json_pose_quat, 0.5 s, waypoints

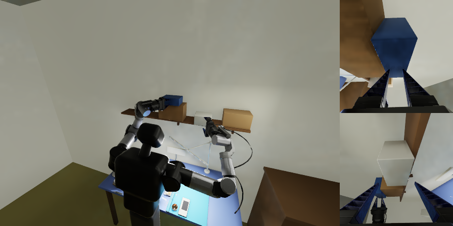R 475 -325 686, 90 44 0, -1 0 -100, 103. L 509 8 836, 90 -43 0, 0 0 100, 39. Camera -552 -384 1150, 88 32 -35, 34 -94 0
{"right": {"position": [0.475, -0.325, 0.686], "rotation": [0.599, -0.599, 0.378, -0.373], "gripper": 0.103}, "left": {"position": [0.509, 0.008, 0.836], "rotation": [0.597, 0.597, 0.378, 0.379], "gripper": 0.039}}

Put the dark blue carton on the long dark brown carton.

{"left": {"position": [0.523, 0.008, 0.834], "rotation": [0.595, 0.599, 0.379, 0.379], "gripper": 0.038}}
